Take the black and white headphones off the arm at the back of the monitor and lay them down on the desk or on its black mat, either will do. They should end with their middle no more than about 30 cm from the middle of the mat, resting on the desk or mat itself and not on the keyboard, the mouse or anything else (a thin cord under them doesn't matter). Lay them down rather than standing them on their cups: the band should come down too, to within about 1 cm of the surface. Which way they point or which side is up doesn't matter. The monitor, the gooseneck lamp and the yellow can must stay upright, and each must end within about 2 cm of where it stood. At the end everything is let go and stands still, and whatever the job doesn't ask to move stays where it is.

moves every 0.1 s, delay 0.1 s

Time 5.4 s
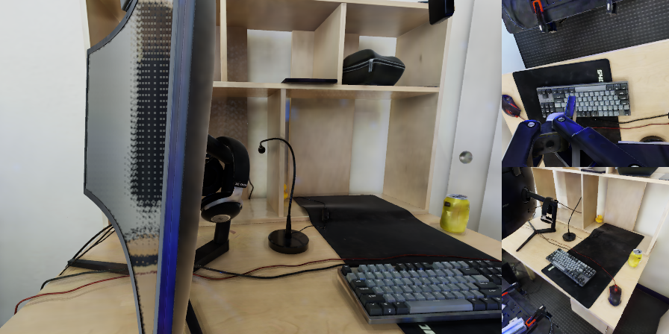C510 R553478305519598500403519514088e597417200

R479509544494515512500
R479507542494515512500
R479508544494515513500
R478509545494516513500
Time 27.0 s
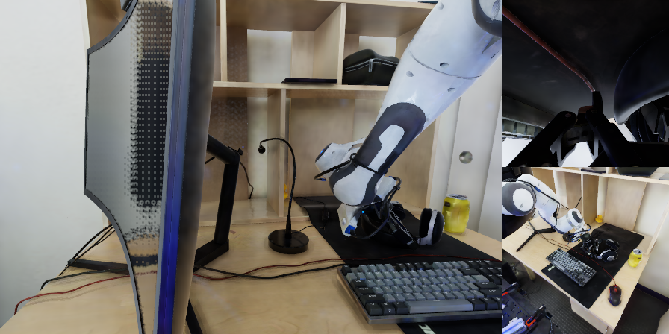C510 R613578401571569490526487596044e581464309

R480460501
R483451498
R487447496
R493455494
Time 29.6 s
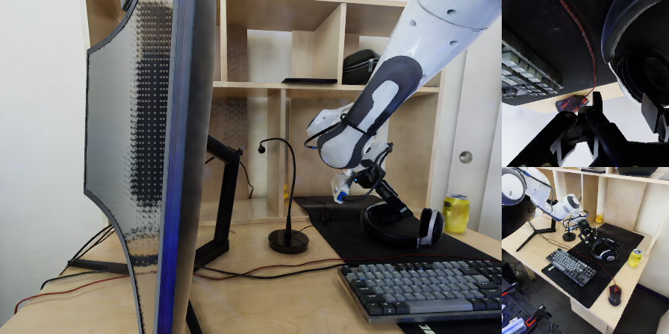C510 R607556402571569490526488596044e579454304

hold
hold
hold
hold
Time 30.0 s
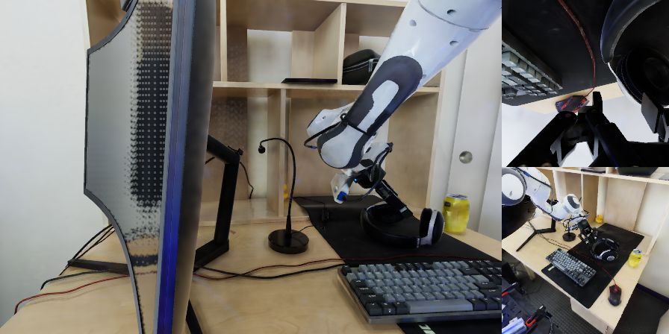C510 R606556402571570490526487596044e579454304

hold
hold
hold
hold
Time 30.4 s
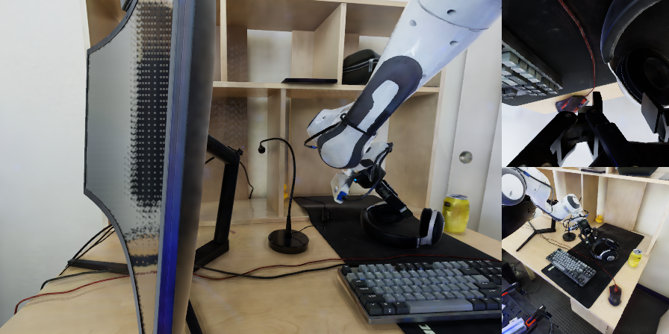C510 R606556402571570490526487596044e579454304

hold
hold
hold
hold
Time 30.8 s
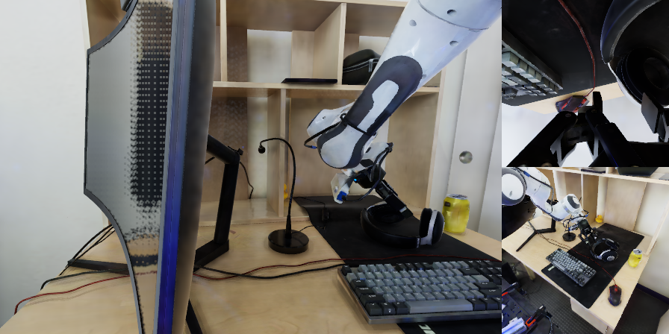C510 R606556402571570490526487596044e579454304

done
